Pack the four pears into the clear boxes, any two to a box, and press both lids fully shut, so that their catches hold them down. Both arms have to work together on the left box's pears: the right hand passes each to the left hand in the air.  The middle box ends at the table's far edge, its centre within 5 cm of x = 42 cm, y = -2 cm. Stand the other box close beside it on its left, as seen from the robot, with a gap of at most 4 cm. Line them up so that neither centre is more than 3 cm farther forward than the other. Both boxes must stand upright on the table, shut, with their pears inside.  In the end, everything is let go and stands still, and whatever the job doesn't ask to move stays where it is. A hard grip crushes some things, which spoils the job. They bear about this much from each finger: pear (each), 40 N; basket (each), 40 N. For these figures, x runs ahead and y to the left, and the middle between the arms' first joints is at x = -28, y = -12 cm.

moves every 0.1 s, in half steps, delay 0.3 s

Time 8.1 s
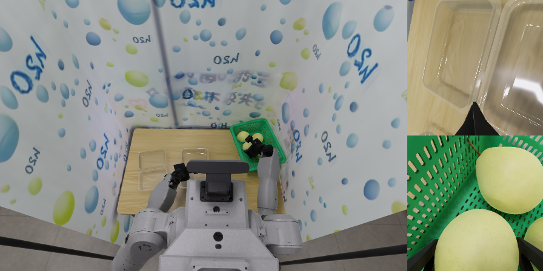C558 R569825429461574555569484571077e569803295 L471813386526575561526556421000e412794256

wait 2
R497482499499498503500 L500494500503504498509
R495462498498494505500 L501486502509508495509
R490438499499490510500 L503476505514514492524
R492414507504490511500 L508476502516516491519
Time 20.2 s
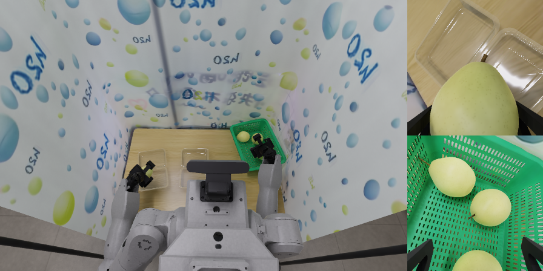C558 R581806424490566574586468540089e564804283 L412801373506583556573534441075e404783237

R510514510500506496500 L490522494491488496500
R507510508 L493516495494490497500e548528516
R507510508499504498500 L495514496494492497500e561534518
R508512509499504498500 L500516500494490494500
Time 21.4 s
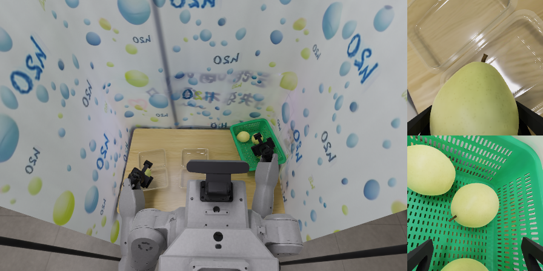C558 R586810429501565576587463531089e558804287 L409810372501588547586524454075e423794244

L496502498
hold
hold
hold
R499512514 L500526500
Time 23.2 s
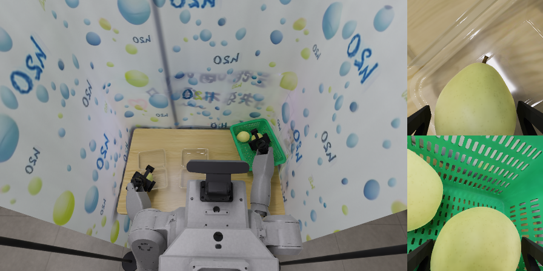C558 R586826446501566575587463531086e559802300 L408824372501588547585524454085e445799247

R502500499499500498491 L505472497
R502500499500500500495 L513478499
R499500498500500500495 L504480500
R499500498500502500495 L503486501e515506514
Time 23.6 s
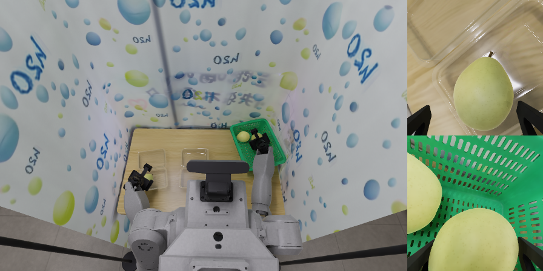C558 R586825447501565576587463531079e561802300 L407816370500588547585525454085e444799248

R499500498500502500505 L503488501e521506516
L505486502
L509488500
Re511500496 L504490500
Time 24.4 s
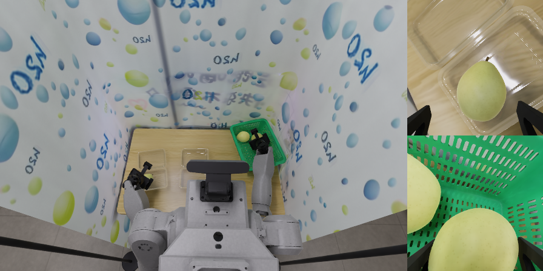C558 R586825446502565576587462530079e562802300 L408809370501588547585524454085e445800250

L507504501
L506504499
L504502500
hold
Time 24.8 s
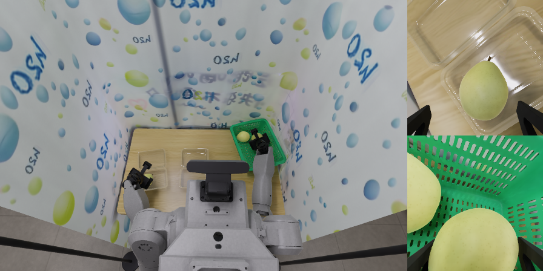C558 R586825446502565576587462530079e562802300 L408809370500588547585524454085e446800251

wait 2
R496486498499496503500 L508490502504504500500
R491470496498490505500 L514478504510508501500
R480444493499484510500 L535462510519514501500
R472424491500482512500 L550454515525518504500
R463414491502480512500 L561464514524520502500
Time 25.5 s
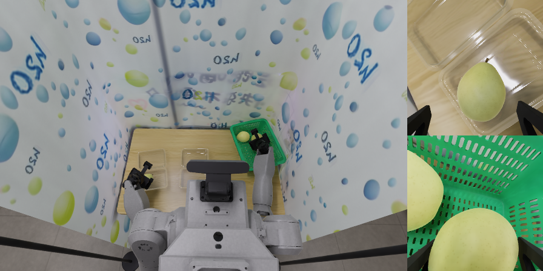C558 R585825445499567575587465533079e564802299 L410808370502587549584524452085e447800250

R459422489504480511500 L562476513523520501500e504486459
R466442492502484508500 L547484510519514501500e485486458
R461448488500484509500 L544492505515514503500
R451450482500482512500e494500506 L544486512519514505500
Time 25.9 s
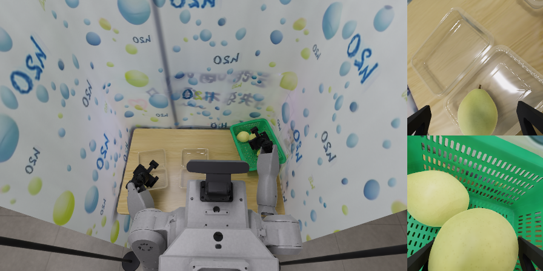C558 R579814441483568571585474546079e569802298 L421799374509578563577534447085e452800248

R452448484501484511500e485500506 L553486512519516501500e489488469
R450452485501484511500 L554490511518516499500e479486466
R441454481501482513500 L549494509518516504500
R443456481501484513500 L544492512518514504500
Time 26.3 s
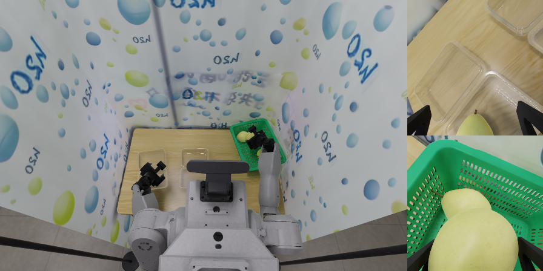C558 R569804436468568567580481557079e572802298 L434796378517567572571543444085e453797241

R443460481500484512500 L555492512518516499504e483490478
R442464478500482512500 L555492515520516503500e473490476
R447464479500482512500e475502505 L547498510516516505500
R443466477500482512500e469502506 L544500512517514502500
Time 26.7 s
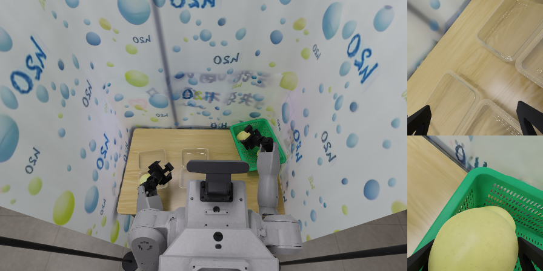C558 R559799432456565562575488565079e570802298 L442794380524559578564551442085e451796237

R435466479501484513500 L553496516521514500500
R434466480501482513500 L554498513519514501500e480496493
R434468477501482513500 L551498513517514502500e472496495
R434472477501482513500 L549498514518516504500
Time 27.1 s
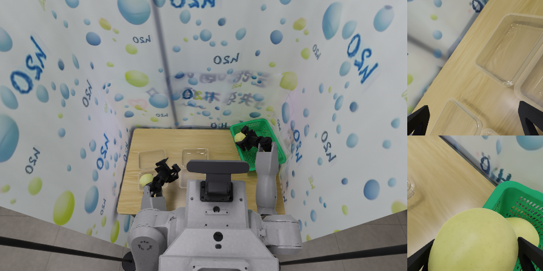C558 R548794426443563553566496575079e568802298 L455792384534546582555561443088e448794235

R440472479501484513500 L544496517517514502500
R433478476499482514500 L551496517519516501500
R429480476499482514500 L554492522522516502500
R434482477499482514500 L548494519520514503500
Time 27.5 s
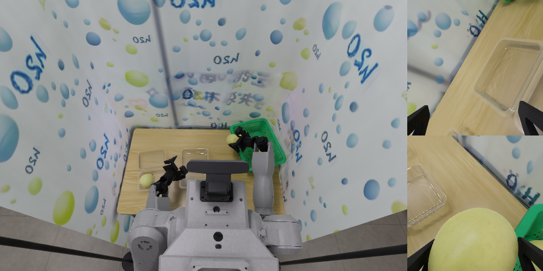C558 R537790422434559546558502582079e566802298 L465791386541538583549567445088e446794235

R432486477499482514500 L549494521520514503500
R430490478499480514500 L552494523522516502500
R438494480498484513500e504500500 L547496522519514501500
R444496483498486513500e512500500 L538496522517512502500
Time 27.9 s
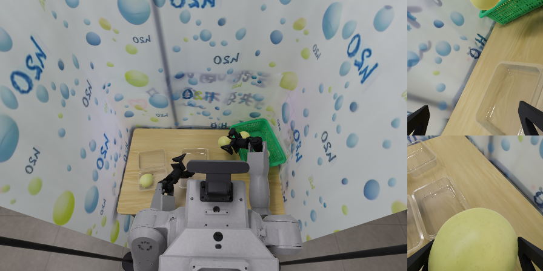C558 R525788416424554536547508588079e562803298 L476790389551527582543575449088e445796238

R460500486499488510500 L534494520516512500500e482508529
R474504494499490507500 L530496517513510499500e481508527
R471502493499492507500 L522496515510508501500
R471496493501492506500e510498506 L518498511508506502500
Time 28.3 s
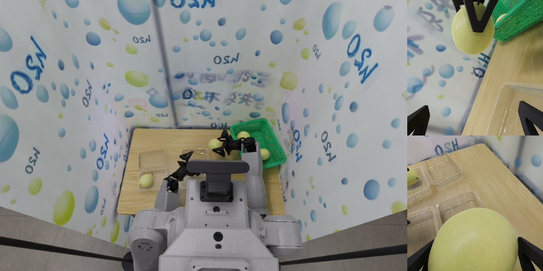C558 R512787412416547526536513593079e561803298 L486789393559517579537581455088e444797243

R479492496500494504500e516498507 L508496507507502501500
R487496498499494503500 L506496506
R496498505 L508498507504502500500
R486496503503496505500 L511498507506504499500
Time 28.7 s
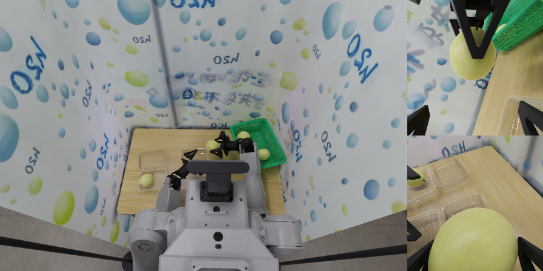C558 R506789409413545520530515594079e562803298 L491789395563512576534585459088e442799247

R482494501501494506500 L509498508506504499500
R481496499501494506500e508498507 L507498508504502500500
R483492498500496504500e510498506 L506498506
R491490500 L502496503
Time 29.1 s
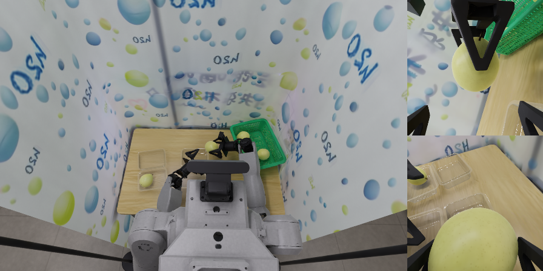C558 R506790410413545519529515595079e563803298 L493789396565510575533585460088e442799248

R503492505
R501490506
R498490505
R498492504
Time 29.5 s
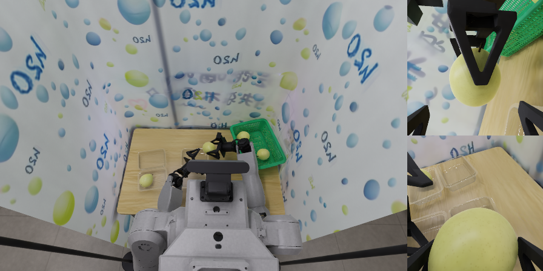C558 R503791409411543517526516595079e563803298 L494789397566509575533586461088e442800250

R498494501
hold
hold
hold
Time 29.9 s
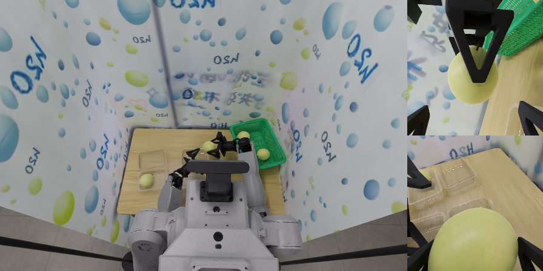C558 R503790409411543517526516595079e563802299 L494788397565509575533586461088e442800251

L516502521
L532506540
L526502534
L521496529
L520500528
L522506527
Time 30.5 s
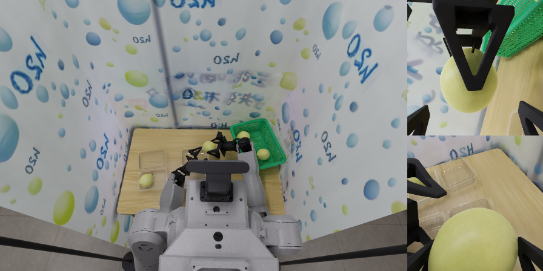C558 R503790409411543517526516595079e563802299 L498790401566509575532586461088e443801254

L518500524
L514500520
L510500513
L509502511
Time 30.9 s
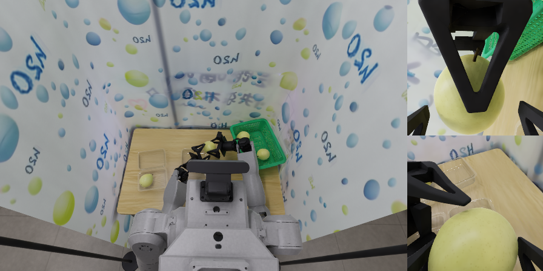C558 R503790409411543517526516595079e563802299 L502790406566509575532586461088e446802259

L510502510
L511502512
L511500512
L508500509
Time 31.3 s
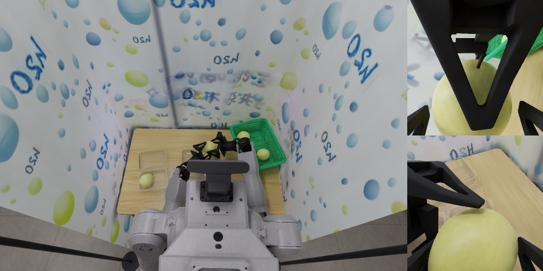C558 R503790409411543517526516595079e563802299 L504790409566509575532586461088e448803262

L504498507500500500495
L501500502500500500495
L500500500500500500491
L500502500500500500491
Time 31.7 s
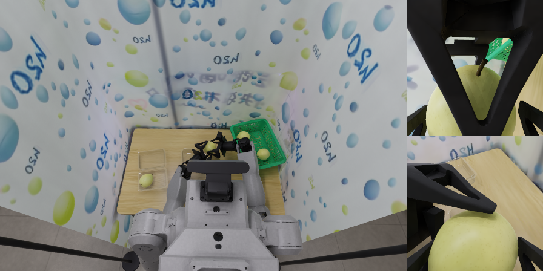C558 R503790409411543517526516595079e563802299 L505790410566509575532586461087e449803264

L500500500500500500491
L500502500500500500491
L502502499500500500491
L500502500500500500495
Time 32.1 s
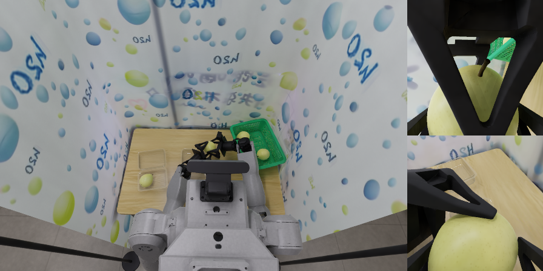C558 R503790409411543517526516595079e563802299 L505790411566508575532586462074e449803265

L500502500500500500495
L500502500500500500495
L500500500500500500505
hold
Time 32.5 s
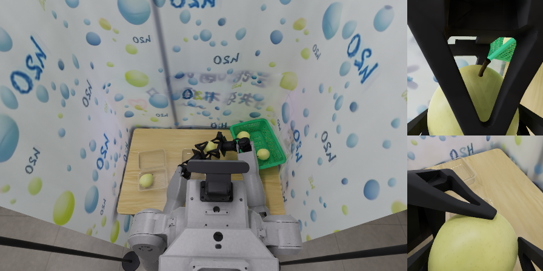C558 R503790409411543517526516595079e563802299 L505790411566508575533586462074e449803265

hold
R500500500500500500514
R500500500500500500511
R500502500500500500508
R500506500 L502490499
R500508500 L502490499
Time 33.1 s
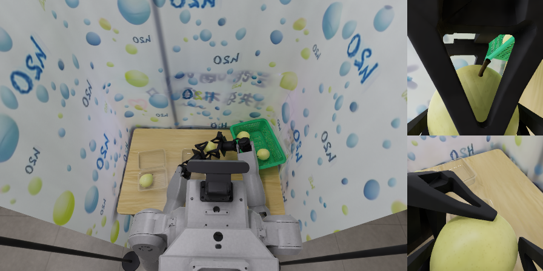C558 R503789409411542517526516595085e563802299 L505791411566509575532586461074e449803264

R502506499 L502492499
R512500498 L488494486
R523494496 L474494474501498502500
R530488499497504499500 L454498464501494511500
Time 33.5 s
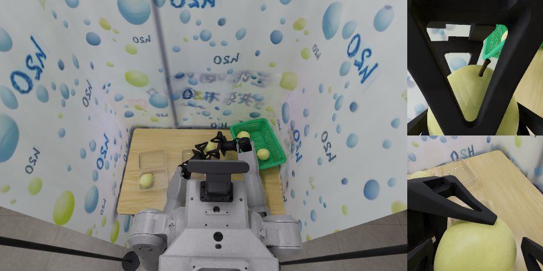C558 R503789410411542517526516595089e564802299 L505792411566509575532586461074e449803264

R538492506498510497500 L438508459498490517500
R542496513500512496500 L440508463498490517500
R550498515497514495500e536498498 L441508465500492521500
R544492505492510498500e536498498 L437508467500490525500
